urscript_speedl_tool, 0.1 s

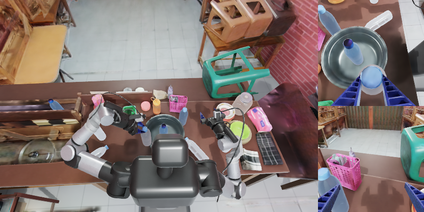R 322 1064 608, -27 24 93, 96 0 28, 103. L -109 990 442, 69 72 1, 3 -1 -100, 33. Camera 1339, -2 85 52, 100 2 0

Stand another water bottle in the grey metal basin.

speedl(in_tool([0.000, 0.000, 0.000, 0.00, 0.00, 0.00]), a=5) # right
rq_move(0) # right
speedl(in_tool([0.042, -0.020, 0.056, 0.01, -0.04, -0.03]), a=5) # left
rq_move(218) # left
